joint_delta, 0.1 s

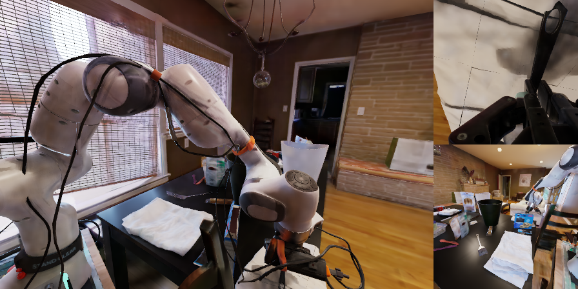R joints -52 36 8 -108 24 147 -91, 499 -422 54, 27 15 -95, -43 90 1, 12. Camera 1 -601 537, 70 68 -21, 70 -71 2

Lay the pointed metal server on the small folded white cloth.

R502515500507505519500488
